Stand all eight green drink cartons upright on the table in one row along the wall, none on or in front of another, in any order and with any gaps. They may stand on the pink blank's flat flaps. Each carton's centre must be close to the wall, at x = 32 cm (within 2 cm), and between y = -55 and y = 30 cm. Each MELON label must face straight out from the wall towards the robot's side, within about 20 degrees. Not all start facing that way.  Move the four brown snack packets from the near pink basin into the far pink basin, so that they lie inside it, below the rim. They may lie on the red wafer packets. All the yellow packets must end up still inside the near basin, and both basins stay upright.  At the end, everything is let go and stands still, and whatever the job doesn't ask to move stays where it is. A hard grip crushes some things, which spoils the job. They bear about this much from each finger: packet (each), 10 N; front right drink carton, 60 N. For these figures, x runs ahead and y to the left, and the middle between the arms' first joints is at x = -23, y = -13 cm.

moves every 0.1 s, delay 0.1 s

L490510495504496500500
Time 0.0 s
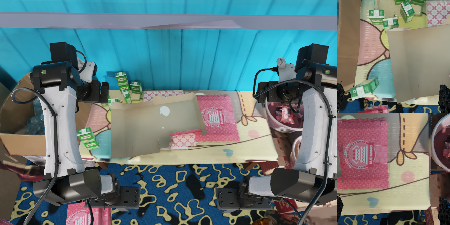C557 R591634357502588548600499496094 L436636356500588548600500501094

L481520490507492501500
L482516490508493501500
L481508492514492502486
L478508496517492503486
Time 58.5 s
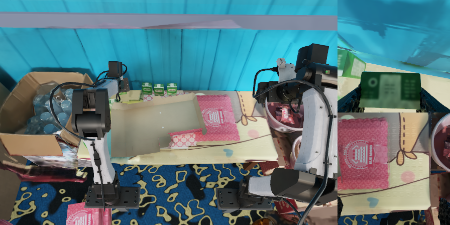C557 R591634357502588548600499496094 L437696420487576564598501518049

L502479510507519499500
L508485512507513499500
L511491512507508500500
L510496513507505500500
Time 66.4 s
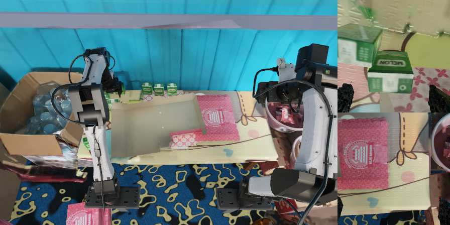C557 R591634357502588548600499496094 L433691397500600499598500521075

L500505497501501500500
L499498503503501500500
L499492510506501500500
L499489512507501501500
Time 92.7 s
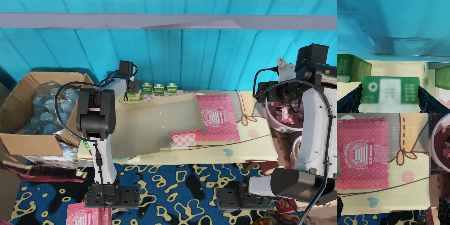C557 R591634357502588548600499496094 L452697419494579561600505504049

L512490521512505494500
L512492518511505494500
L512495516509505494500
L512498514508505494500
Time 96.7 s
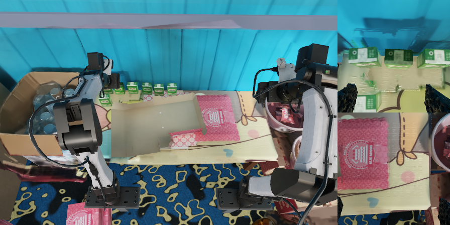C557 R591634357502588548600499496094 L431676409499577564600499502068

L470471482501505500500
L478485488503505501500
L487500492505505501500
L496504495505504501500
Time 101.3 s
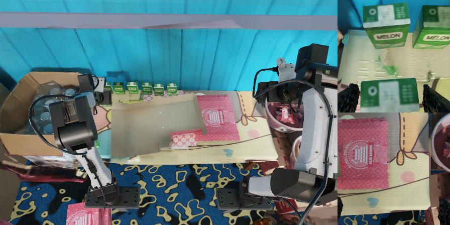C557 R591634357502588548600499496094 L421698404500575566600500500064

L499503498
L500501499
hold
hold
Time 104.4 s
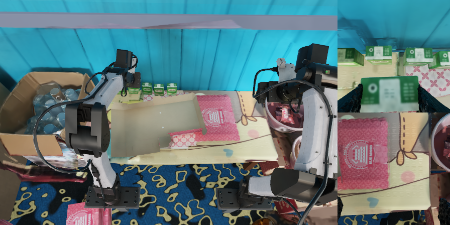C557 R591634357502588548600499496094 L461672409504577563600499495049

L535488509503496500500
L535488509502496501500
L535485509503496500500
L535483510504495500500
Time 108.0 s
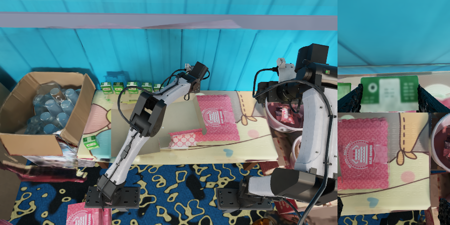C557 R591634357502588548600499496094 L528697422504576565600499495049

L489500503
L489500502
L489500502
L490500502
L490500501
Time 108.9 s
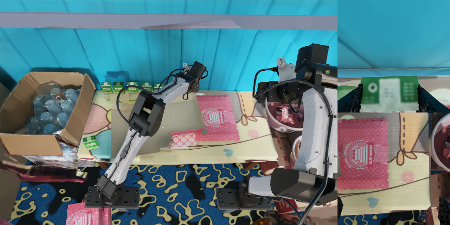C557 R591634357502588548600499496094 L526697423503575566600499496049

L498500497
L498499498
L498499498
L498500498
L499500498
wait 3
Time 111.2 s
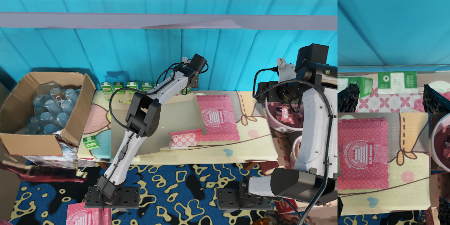C557 R591634357502588548600499496094 L522683419501576565600502497064

L479485481502497499500
L478493486503496498500
L474496487504495497500
L465495480504495497500
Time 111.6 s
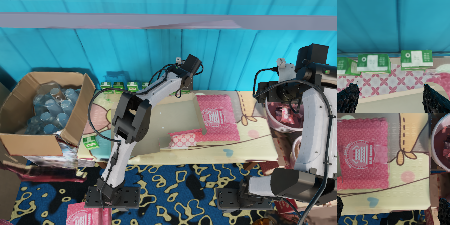C557 R591634357502588548600499496094 L514679410498577564600504498064

L475487489505495496500
L478482491507495495500
L476485490508495495500
L467493480505495497500
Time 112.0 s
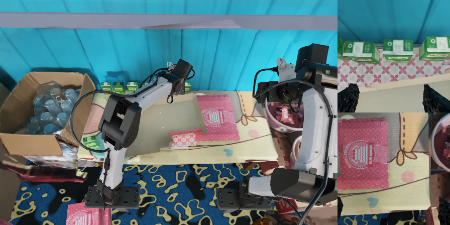C557 R591634357502588548600499496094 L505678404496576564600504501064

L475492487505496497500
L476489490506496496500
L474491488506496496500
L466494481505496498500
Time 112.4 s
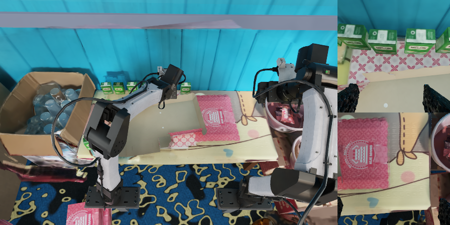C557 R591634357502588548600499496094 L494678397494575566600503505064

L475493487504497498500
L477491488505497498509
L475493486505497498509
L466498479504497499505
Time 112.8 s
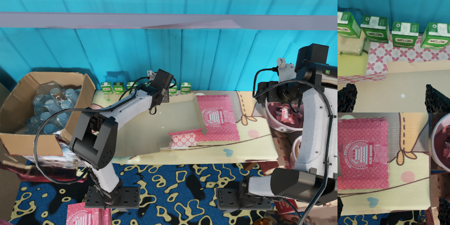C557 R591634357502588548600499496094 L485677391492574567600502509071

L474496485504498499500
L476494487504498499494
L475495485504498499494
L467499479503498499500
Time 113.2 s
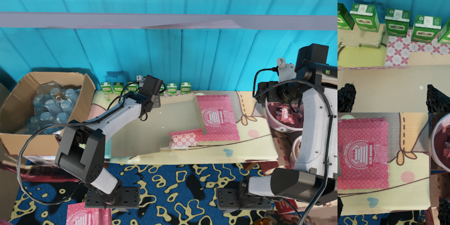C557 R591634357502588548600499496094 L475676384489572568599502513069

L476498484503499499500
L478497485503500499500
L478499484503500499500
L470502478502499499500
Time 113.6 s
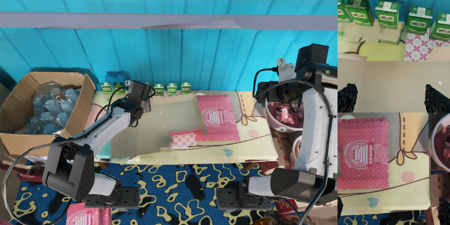C557 R591634357502588548600499496094 L465675378485570570598503518068

L480501484
L482500484502502497500
L480503482500502498500
L472505476500501498500
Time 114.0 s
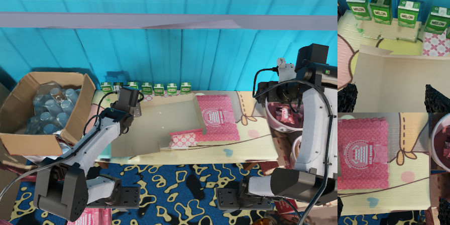C557 R591634357502588548600499496094 L455674371482568571597503522068

L483504483500502498500
L484507480499503498500
L481510478498503498500
L473510473498502498500
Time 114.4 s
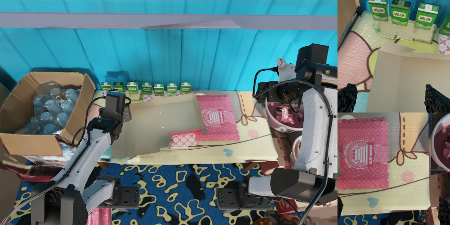C557 R591634357502588548600499496094 L445672366479565573596502527068

L483508480498504499500
L486508481497505498500
L485511479496506498500
L476512474497504498500
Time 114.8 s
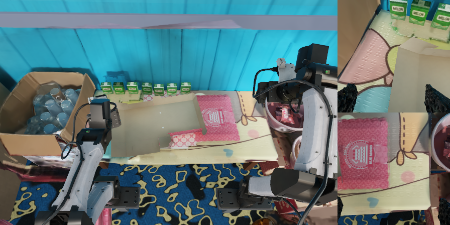C557 R591634357502588548600499496094 L434672359475564573595502531068

L488510480498505498500
L491510482498507497500
L489511482498508497500
L478511477498505497500
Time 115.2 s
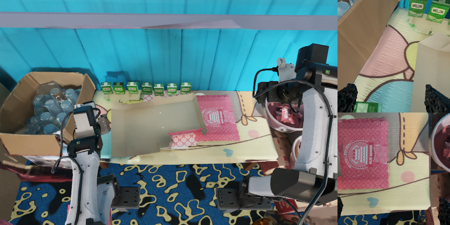C557 R591634357502588548600499496094 L424672351471564572593502535068

L491509485499507497500
L501518491499510496500
L506526495500511496500
L501529494501509496500
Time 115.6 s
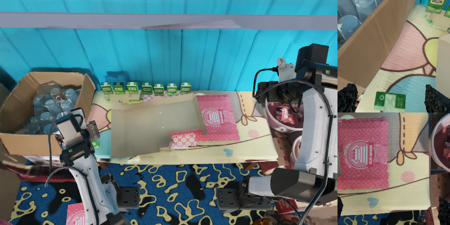C557 R591634357502588548600499496094 L416674344469565569592503539068

L501519499503508497500
L505510506505509499500
L508508510506509500500
L509510510505508499500
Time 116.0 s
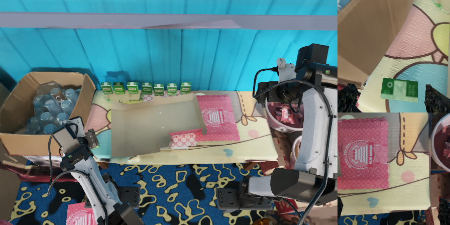C557 R591634357502588548600499496094 L414682340471568568593502538068

L508509509505506499500
L506506509505506499500
L506507509505505499500
L507507508505505499500
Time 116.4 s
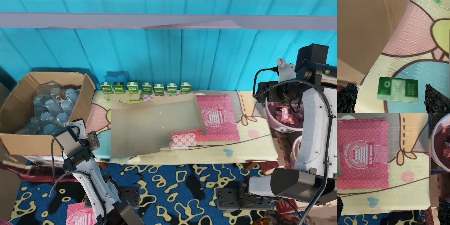C557 R591634357502588548600499496094 L415686341472567568593502536068

L507507508505505498500
L507504508504505498500
L506501508504505498500
L506499508505505499500
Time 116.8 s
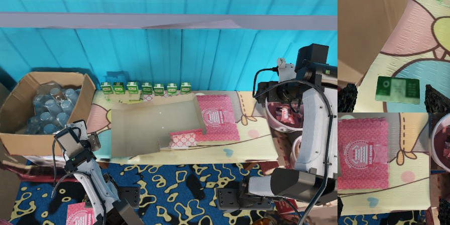C557 R591634357502588548600499496094 L415688341472567569593502536068

L507499507504505498500
L507500507504505498500
L507501506504505498500
L506501505503504498500
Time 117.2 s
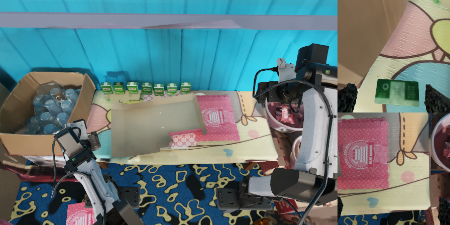C557 R591634357502588548600499496094 L415687342473566570594502535068

L505500504502503499500
L502499503
L501500502
hold
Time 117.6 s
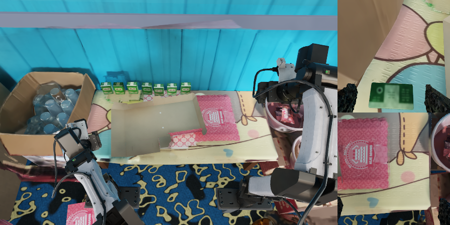C557 R591634357502588548600499496094 L416687343475564573595500532068

L501502499
L501502499
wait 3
L500507499
L500514499
L499517500
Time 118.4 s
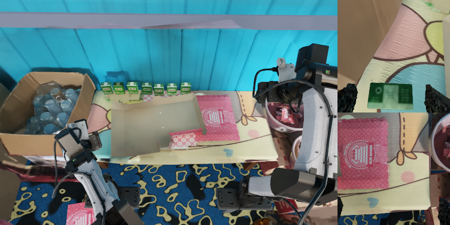C557 R591634357502588548600499496094 L416689343476564573595499532068

L498514501500501500500
L497509503
L497503504503501502500
L497502504503501502500
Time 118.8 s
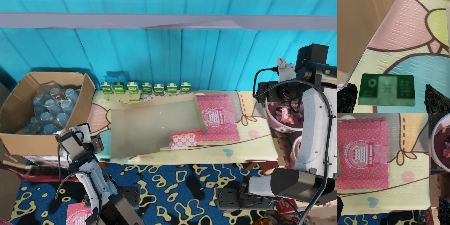C557 R591634357502588548600499496094 L417695342478566571595499531068

L497502504503500502500
L497503503
L497505502
L497503502
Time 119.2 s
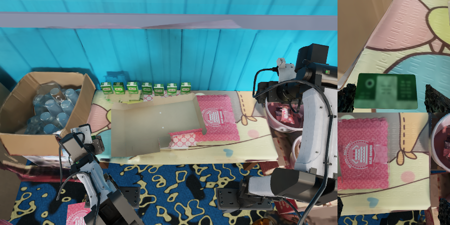C557 R591634357502588548600499496094 L417697343477565572595499530068

L497500503
L497498503
L497497502
L498498501
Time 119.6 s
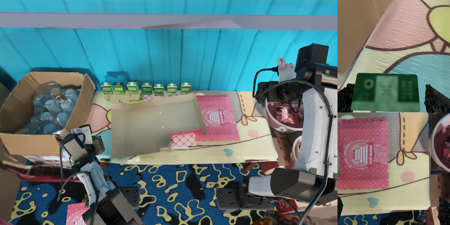C557 R591634357502588548600499496094 L417698343477565573595499530068

L499498501
L498498501
L499499501
L499499500
hold
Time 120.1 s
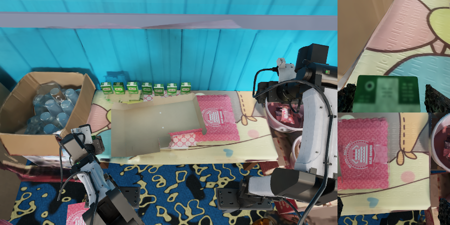C557 R591634357502588548600499496094 L416698343477564573595500530068

hold
hold
L499500500500500499475
L500500500500500499475
L500500500500501500488
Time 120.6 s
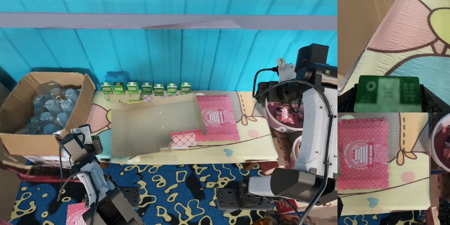C557 R591634357502588548600499496094 L416698343476564573595500531052

L501500500500501500494
L501500500500501500494
L501500500500501500494
L501486500500501500504
L501473500
L502456501
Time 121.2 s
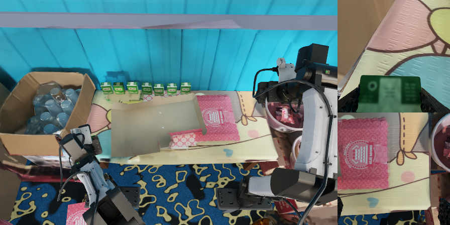C557 R591634357502588548600499496094 L416697343477565573595499530049

L502439503
L516439512501502501500
L533451516500503499500
L542474517498502498500
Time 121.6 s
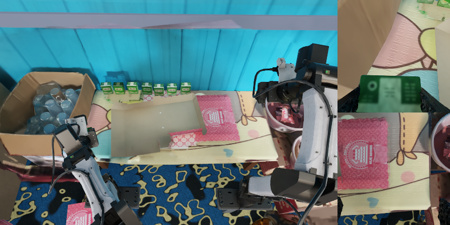C557 R591634357502588548600499496094 L419681346480563575597501526049

L534487514497496498500
L525489515499492499500
L508486512501489501500
L508482516504489501500
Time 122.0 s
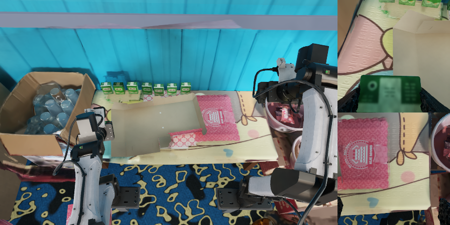C557 R591634357502588548600499496094 L436680352491567574599498514049

L512479521506490502500
L523475527507493502500
L513472525509492501500
L511470528511490501500
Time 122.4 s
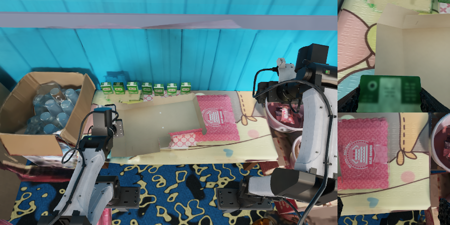C557 R591634357502588548600499496094 L445682356492571570599499512049

L515471529511491501500
L527470533511494501500
L517470528511493500500
L516470529512492500500
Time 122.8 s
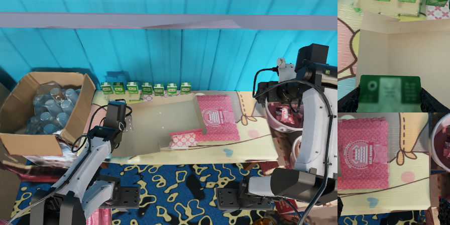C557 R591634357502588548600499496094 L453681361492571570599500510049

L520471530512492500500
L529472534511494500500
L521472528511494499500
L519471529511493498500
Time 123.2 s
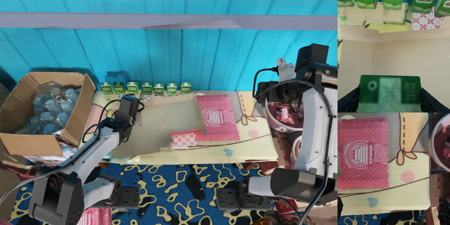C557 R591634357502588548600499496094 L462680367493571570600501509049

L522471530511494499500
L533473533510496499500
L523475527510495499500
L522474527510494498500
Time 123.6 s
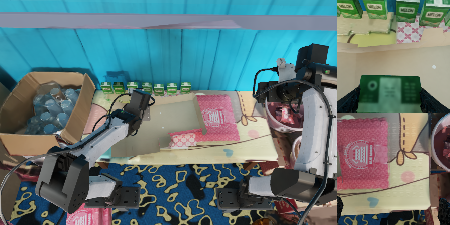C557 R591634357502588548600499496094 L470679374495570571600501507049

L524474528510494499500
L534475532510496499500
L525476526509495499500
L523477525509495498500
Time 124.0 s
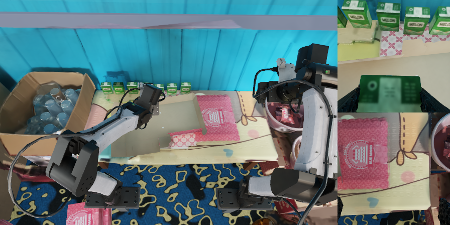C557 R591634357502588548600499496094 L480677380497569572600501504049

L525476527509495498500
L534477531509496499500
L526479524508496499500
L525479524508496499500
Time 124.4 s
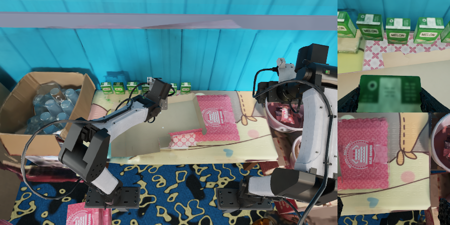C557 R591634357502588548600499496094 L489676386499568573600500502049

L526479525508495499500
L535478530508496499500
L525482521507496500500
L524483519506496500500
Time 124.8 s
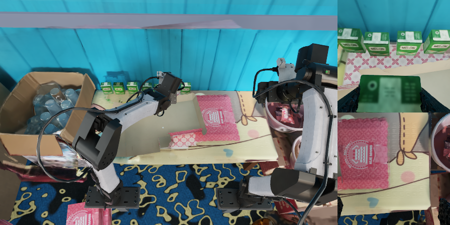C557 R591634357502588548600499496094 L499674394502566575600498499049

L524484521505496501500
L534483527505496501500
L524486519505496501500
L523488516504496501500
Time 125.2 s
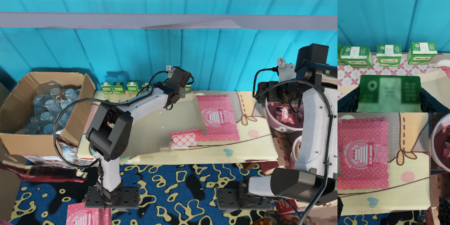C557 R591634357502588548600499496094 L509673401505565576600497497049

L523489517504496502500
L533486524504496501500
L524488517504496501500
L523490515504496502500
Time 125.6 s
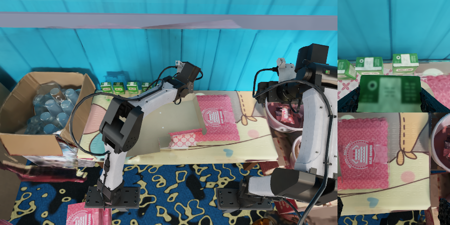C557 R591634357502588548600499496094 L518672407507564576600496494049

L524491516503497503500
L533489522504497502500
L523491515504497502500
L522493512503497503500
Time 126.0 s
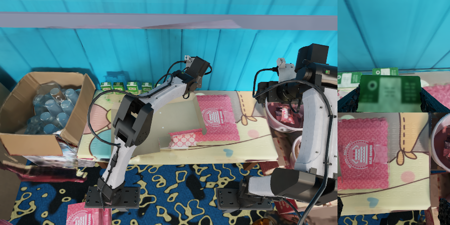C557 R591634357502588548600499496094 L528670414509563577600495492049

L524493514502497503500
L533491521503498503500
L523495512502497503500
L518509507500498505500
